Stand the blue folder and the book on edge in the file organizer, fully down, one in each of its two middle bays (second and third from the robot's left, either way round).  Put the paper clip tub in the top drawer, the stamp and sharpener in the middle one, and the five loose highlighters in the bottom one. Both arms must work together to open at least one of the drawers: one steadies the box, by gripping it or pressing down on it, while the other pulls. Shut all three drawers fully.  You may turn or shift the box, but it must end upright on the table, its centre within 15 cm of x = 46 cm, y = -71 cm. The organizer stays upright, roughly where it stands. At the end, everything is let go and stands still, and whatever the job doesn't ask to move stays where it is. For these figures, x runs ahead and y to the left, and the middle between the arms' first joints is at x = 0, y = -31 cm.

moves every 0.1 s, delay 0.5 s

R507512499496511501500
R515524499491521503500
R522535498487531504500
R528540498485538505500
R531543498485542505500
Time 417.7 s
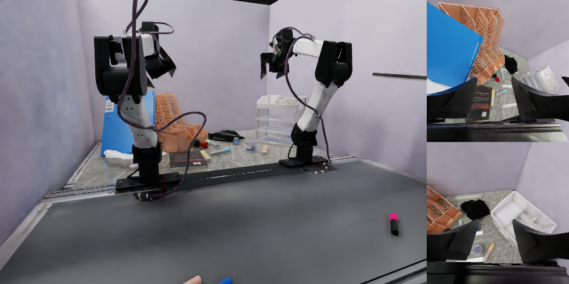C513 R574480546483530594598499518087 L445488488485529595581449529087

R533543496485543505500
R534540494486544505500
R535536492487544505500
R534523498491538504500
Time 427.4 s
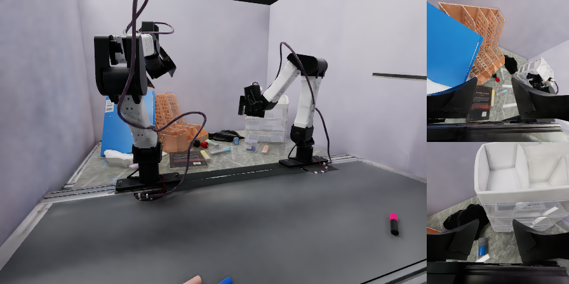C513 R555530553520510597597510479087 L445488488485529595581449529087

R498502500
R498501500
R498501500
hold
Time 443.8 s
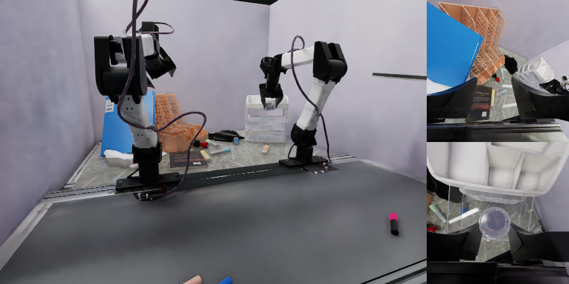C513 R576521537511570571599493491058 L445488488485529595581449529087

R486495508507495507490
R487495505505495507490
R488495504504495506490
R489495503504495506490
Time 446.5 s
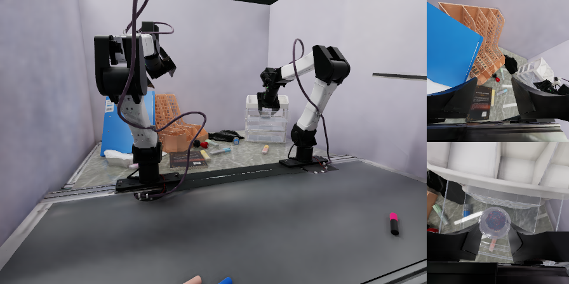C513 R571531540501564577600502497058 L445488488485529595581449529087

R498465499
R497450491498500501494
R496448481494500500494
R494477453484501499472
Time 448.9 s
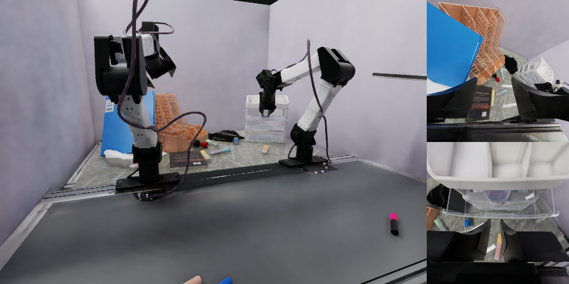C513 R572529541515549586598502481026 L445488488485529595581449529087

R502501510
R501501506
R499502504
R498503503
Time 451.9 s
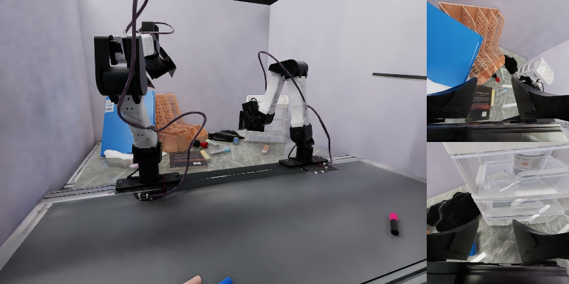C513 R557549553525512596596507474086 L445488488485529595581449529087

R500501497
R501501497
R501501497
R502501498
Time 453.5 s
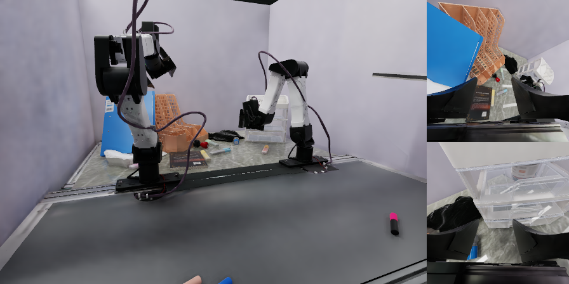C513 R557547553525510596596508474086 L445488488485529595581449529087

R502502506
R501503507
R500503507
R499503506
R497503505
R497503505
R497503505
R497503505
R497503505
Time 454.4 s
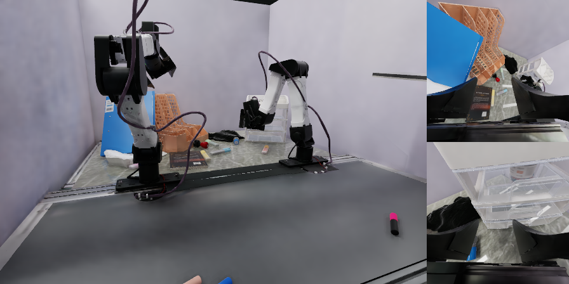C513 R558547553526510596596508473086 L445488488485529595581449529087

R496503504
R496501503
R497498503
R498497502
R499497501
hold
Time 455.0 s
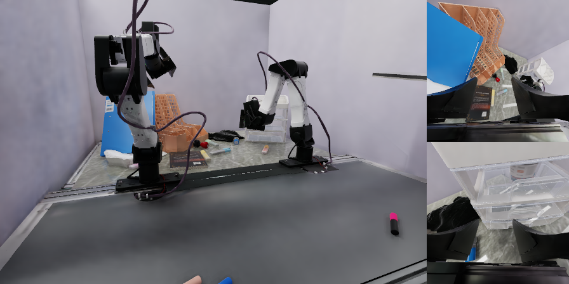C513 R558548554526511596596508473086 L445488488485529595581449529087

hold
hold
R501501503
R503502507
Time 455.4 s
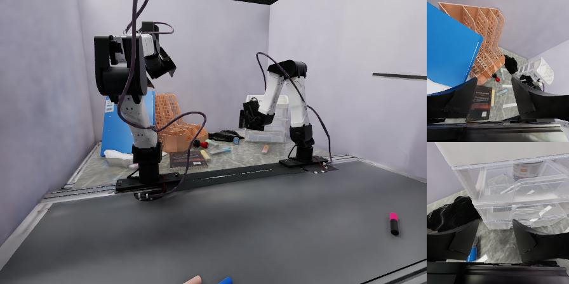C513 R557548554525510596596508474086 L445488488485529595581449529087

R503503509
R503503509
R501503507
R499501506
R499501504
R499502503
R500501502500499500486
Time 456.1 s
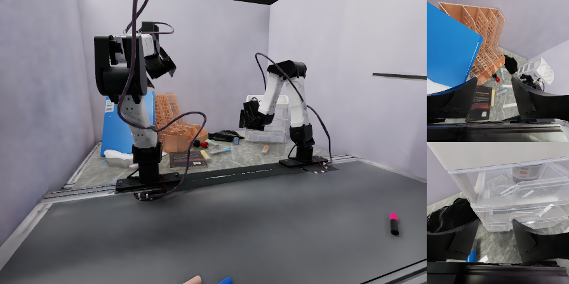C513 R558548556526510596596508473086 L445488488485529595581449529087

R500500501500499500486
R499500501501499500483
R500500501501499500488
R499499497500500500488
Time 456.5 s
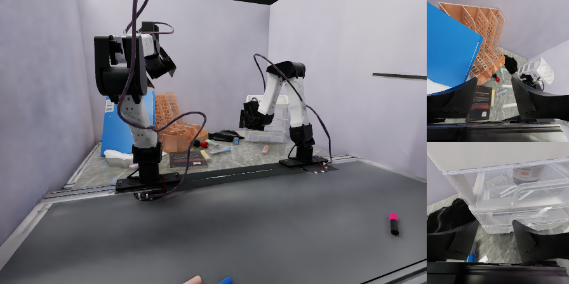C513 R558549558526510596596508473086 L445488488485529595581449529087

R499499493499500500488
R496499482496499501490
R495500473494499502490
R493500459490499502490
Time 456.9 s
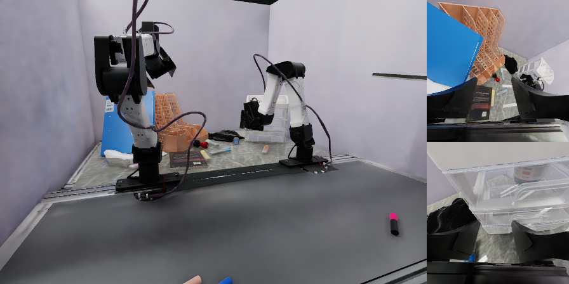C513 R558549558525510596596508474079 L445488488485529595581449529087

R491500449488499503490
R490502444487499504490
R491505442486499504490
R492508442485499504490
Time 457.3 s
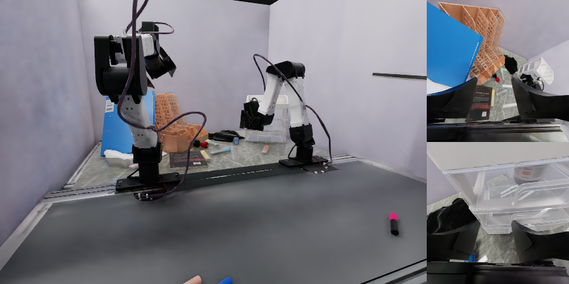C513 R558549558525511596596508474079 L445488488485529595581449529087

R493510442484499505490
R494509451486500504490
R496506458488501504490
R499506471492501503490
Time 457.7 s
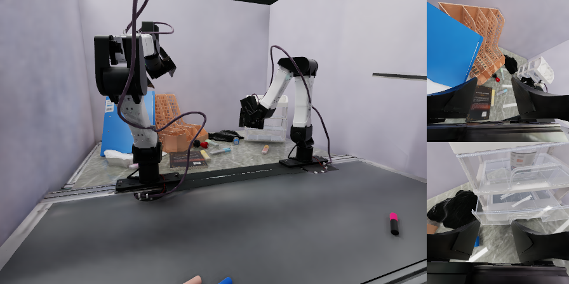C513 R555546546524520595596507474079 L445488488485529595581449529087

R502504481494501503490
R504501488497501502490
R504499492
R504496494
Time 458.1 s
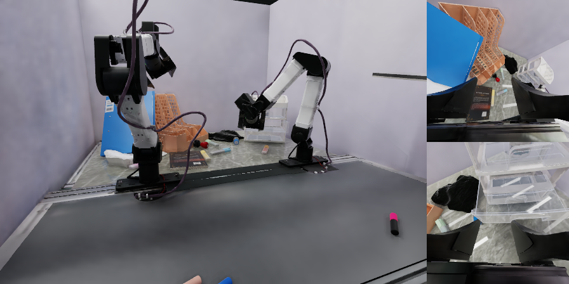C513 R552547532521532592597507475079 L445488488485529595581449529087

R504496495
R504496496
R504496498
R503496500502502501490
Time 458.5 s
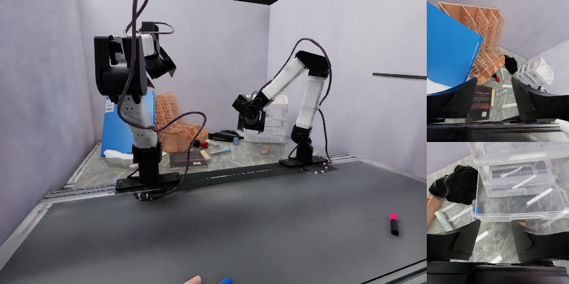C513 R551549527520538590597506476078 L445488488485529595581449529087

R503496502502502501490
R502496502502502501490
R501496502502502501490
R501497503502502501490
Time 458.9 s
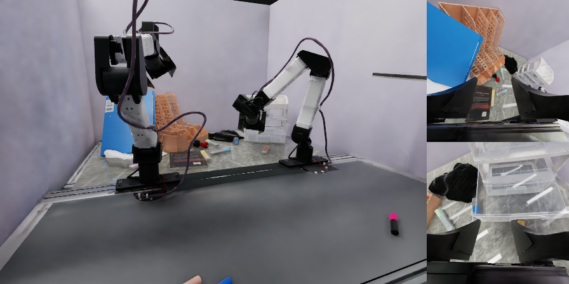C513 R551549525520539590597506476078 L445488488485529595581449529087

R501497503502502501490
R501497503502502501490
R500497503502502501490
R500497502
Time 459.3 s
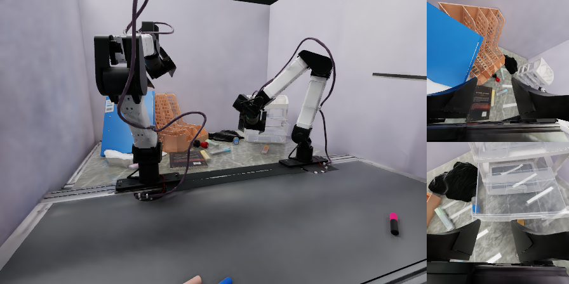C513 R551549525519540590597506476078 L445488488485529595581449529087

R501497502
R501498502
R501498502
R501498502
R501498502
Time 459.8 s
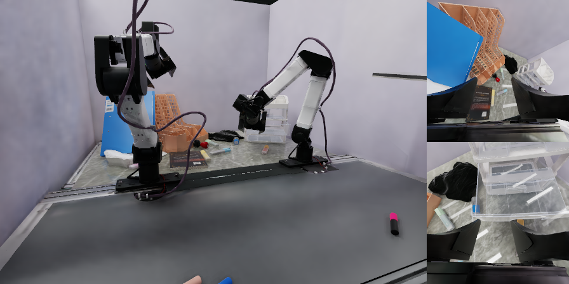C513 R551549525519540590597506476078 L445488488485529595581449529087

R501499502
hold
hold
hold
R500500499501500500514
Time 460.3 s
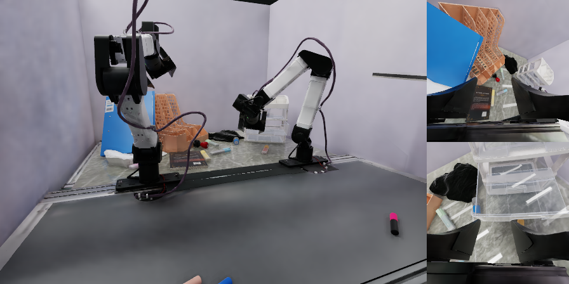C513 R551549525520540590597507475078 L445488488485529595581449529087

R500500497500500500508
R499501494500499500509
R498505489496496497500
R494503479493494495500
R492499471492493494500
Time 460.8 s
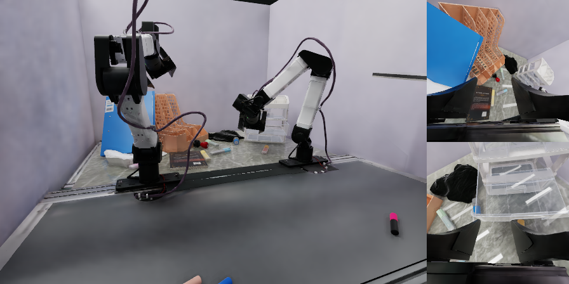C513 R551548525520539590596508475078 L445488488485529595581449529087

R480486476482492490487
R475479485473491486487
R471477498464491481475
R471490501455489476484
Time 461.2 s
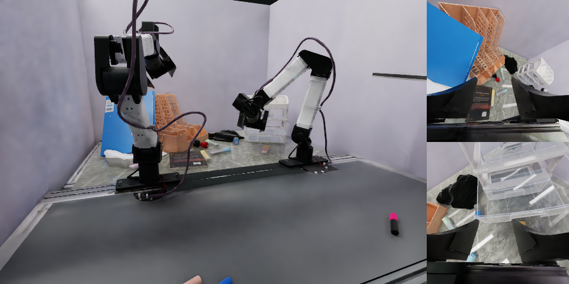C513 R552546526524534591594515470086 L445488488485529595581449529087

R476515505450487472486
R479530507447485471500
R484547512447484472500
R484555517447483475500
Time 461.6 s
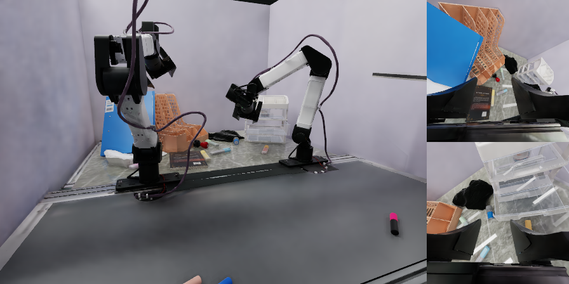C513 R542531526522535591594519470072 L445488488485529595581449529087

R486560516450483478500
R487561513452483481500
R498564494459484485500
R507566478466485489500
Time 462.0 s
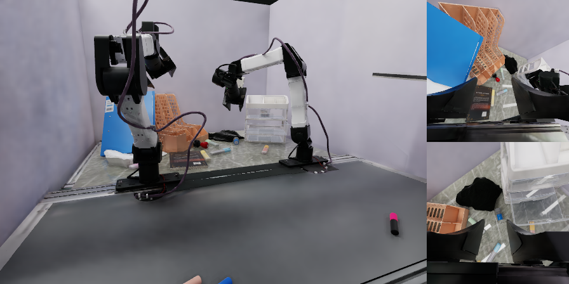C513 R530523540527554580594502467057 L445488488485529595581449529087

R510552465471486491500
R502534467477487496500
R493513474483489501500
R493510475484490502500
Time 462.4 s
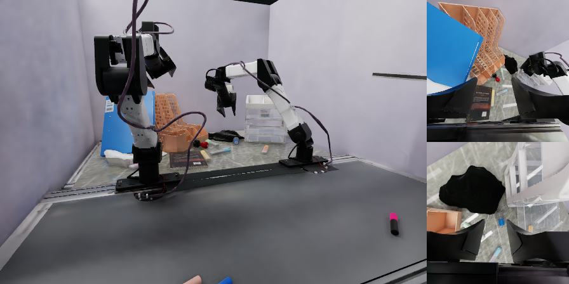C513 R524534558534569564594480471057 L445488488485529595581449529087

R495510473484490501500
R496510473483490500500
R496508474484491501500
R496504480487493502500
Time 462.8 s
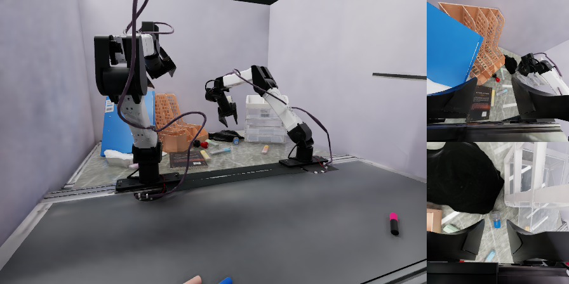C513 R528546557539574555592467478057 L445488488485529595581449529087

R495503483490495502500
R495503487493497502500
R495503492496498502500
R496503495
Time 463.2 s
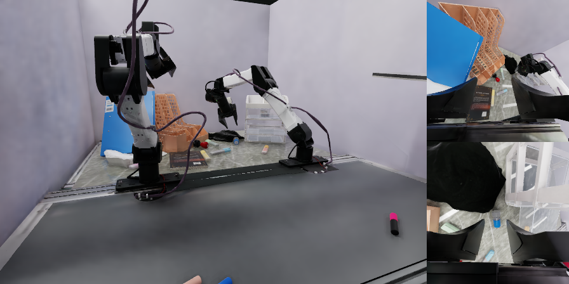C513 R528548556538576553592466482057 L445488488485529595581449529087

R498502498
hold
R499499503
R499499503
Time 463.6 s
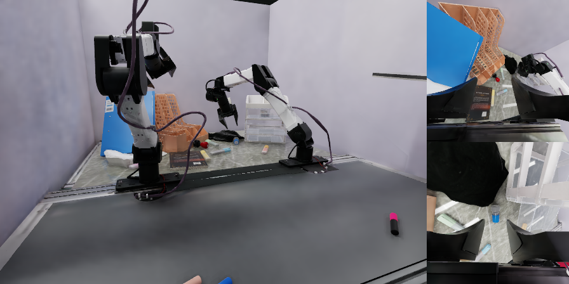C513 R527548552535580548593466489057 L445488488485529595581449529087

R500499503
R500499502
R500499502
R500499502
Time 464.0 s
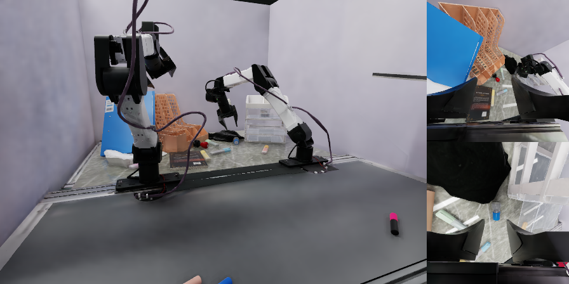C513 R527549550534582546594466491057 L445488488485529595581449529087

R500499502
R500499502
R500499502
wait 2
R505515498500501499500
R510530494500502499500
R513540493
R512541496501503500500
R506533503504503503500
R504527506504502504500
R503520507504502504500
R504516509504502503500
R503510508503501502500
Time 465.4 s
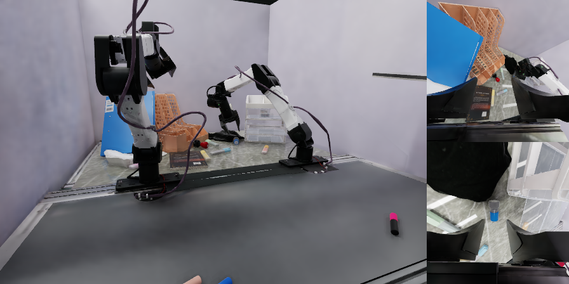C513 R531557547537582544593463492057 L445488488485529595581449529087

R503506506
R503502505
R503500504
R504500503
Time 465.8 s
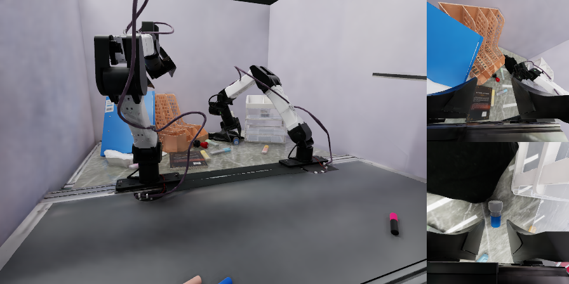C513 R532566546536582545593465491057 L445488488485529595581449529087

R505501502
R505501502
R504501502
R503500501
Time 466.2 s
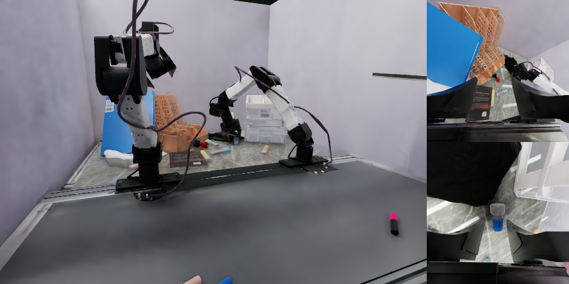C513 R532568547534582547594467489057 L445488488485529595581449529087

hold
hold
hold
R500501499500500500460
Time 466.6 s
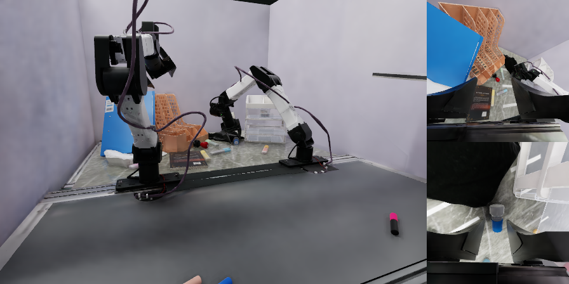C513 R532568547534582547594467489057 L445488488485529595581449529087

R500501499500500500460
R500501499500500500467
R499500500500500500486
R499500500500500500486
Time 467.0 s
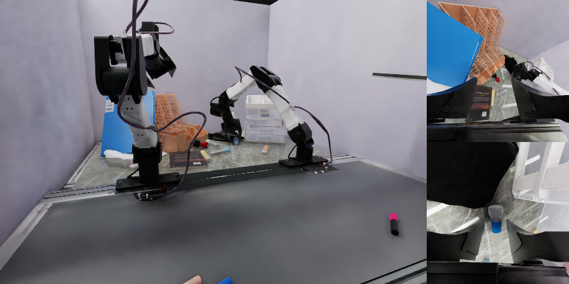C513 R533568548535581547594467489057 L445488488485529595581449529087

R499500500500500500486
hold
hold
hold
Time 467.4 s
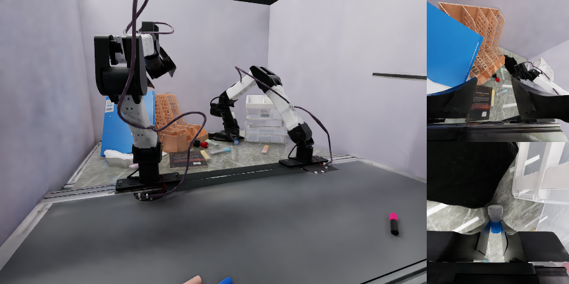C513 R533568548535581547593466489028 L445488488485529595581449529087

hold
R500488498
R500477497
R492457497
R483438498
R485423498501497502490
R495420491500494501490
R514423484497489498490
R524421484495485497490
R528427486496480498490
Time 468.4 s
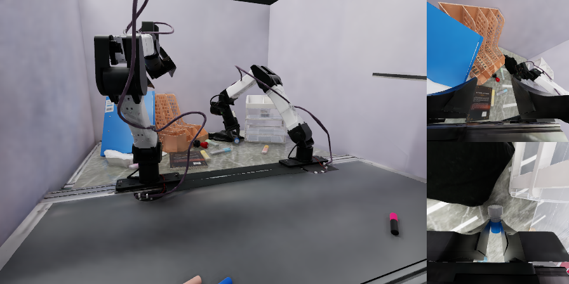C513 R533563547536581546593465489028 L445488488485529595581449529087

R530434487495476500490
R536455486494471500490
R539472486493466500490
R539492485493460500490
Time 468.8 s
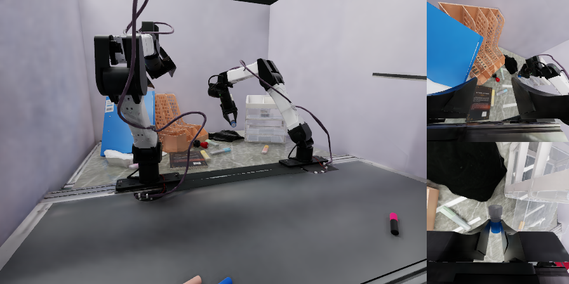C513 R530540548530581551595469493028 L445488488485529595581449529087

R533500491494456502490
R529503495496453505490
R526502498497451506490
R524502498498449507490
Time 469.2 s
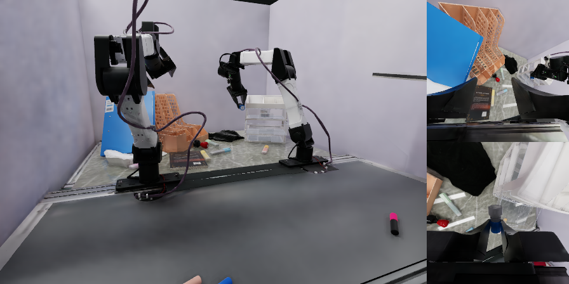C513 R541518544520581556594468512028 L445488488485529595581449529087

R523502497498447507490
R522507496498446507490
R522512495498445508490
R519525493498447508490
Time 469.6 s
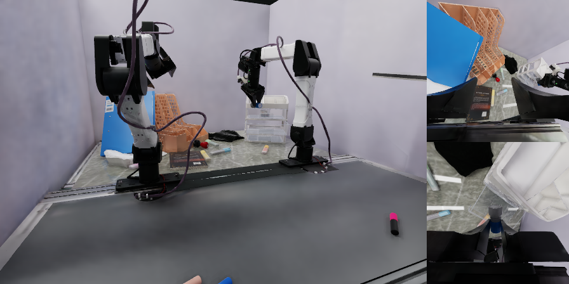C513 R559517538503585553584469544028 L445488488485529595581449529087

R516535491497449508490
R501539494498460508490
R489536499500471509490
R482540506501481509490
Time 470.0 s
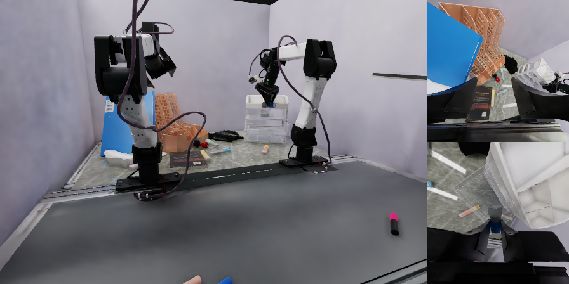C513 R574517536482586548563473573028 L445488488485529595581449529087

R482545512502488509490
R484544516502492509490
R486541518503494508490
R486531518503495508490
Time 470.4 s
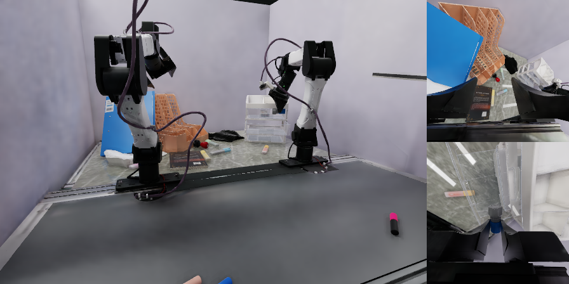C513 R585526533467588534534477591028 L445488488485529595581449529087

R487525516503496508490
R487515513502496509490
R486510510501496509490
R486508507500496509490
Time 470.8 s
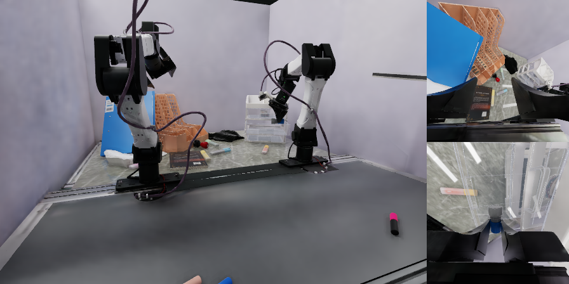C513 R584539532463588529525479595028 L445488488485529595581449529087

R487508505499496508490
R487509503498496508490
R487509503498497508490
R488508502498497508490
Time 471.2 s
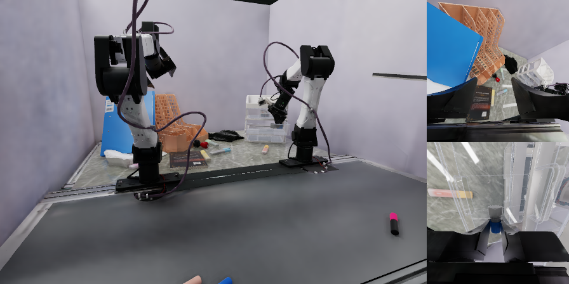C513 R584545535463588531524476594028 L445488488485529595581449529087

R491504501499498506490
R493499501500498505490
R496498500500499503490
R498498500
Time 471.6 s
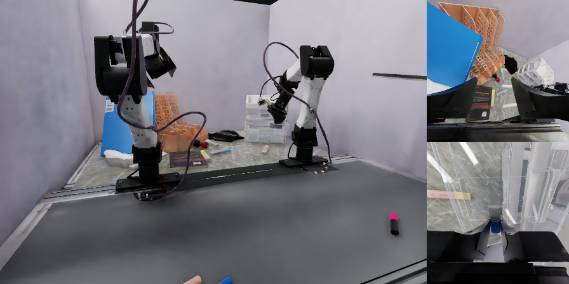C513 R583545536462587532523476594028 L445488488485529595581449529087

hold
hold
hold
hold
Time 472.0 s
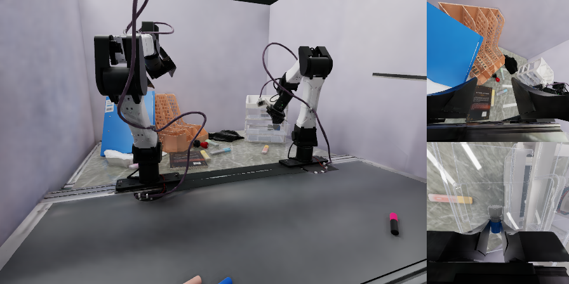C513 R581547537456585530523478595028 L445488488485529595581449529087

R501499500500500499516
R501499500500500499516
R501499500500500499515
hold
R501483498
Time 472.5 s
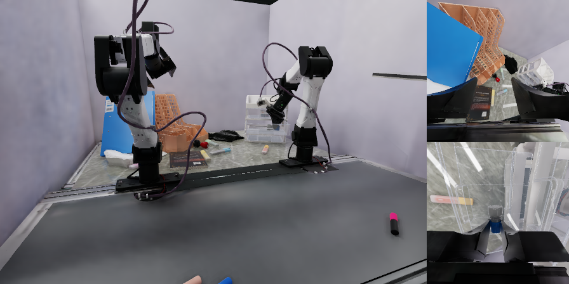C513 R580547537455584529522479595028 L445488488485529595581449529087

R500467495
R493449493
R486439489500501500500
R463453485498503500510
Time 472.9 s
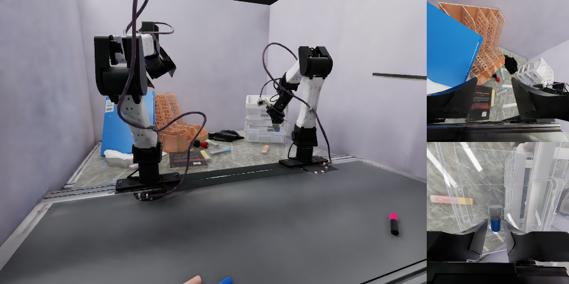C513 R580547537455584529522479595042 L445488488485529595581449529087

R443470482495505501510
R428489481492507501516
R427496486492511501509
R428496495494514501515
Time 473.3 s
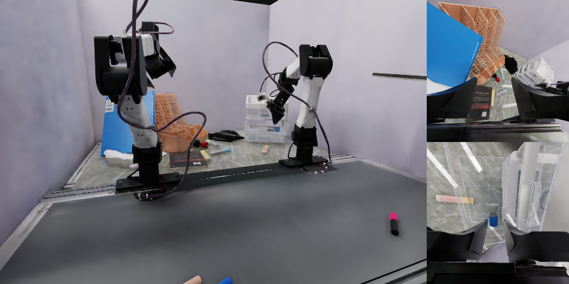C513 R579538538455584530522478595043 L445488488485529595581449529087

R427497502495516501509
R425499505496516502513
R423499506498516502507
R423503506499515503505
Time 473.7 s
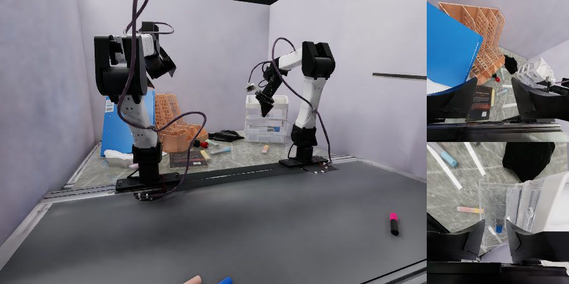C513 R560529532452585524517482597057 L445488488485529595581449529087

R422505506499515503500
R422509506499514504500
R421511506499514504500
R420513504499513504500
